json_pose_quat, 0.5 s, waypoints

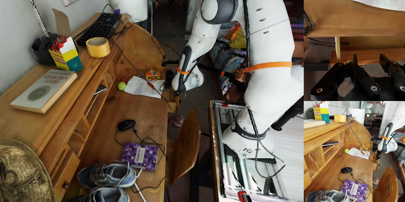R 329 -395 169, 15 -23 -96, 9 -97 24, 51. Camera 327 443 925, 15 -68 -72, -98 -21 0
{"arm": {"position": [0.329, -0.395, 0.169], "rotation": [0.120, 0.989, 0.053, 0.068], "gripper": 0.051}}

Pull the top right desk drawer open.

{"arm": {"position": [0.338, -0.398, 0.119], "rotation": [0.108, 0.992, 0.035, 0.057]}}
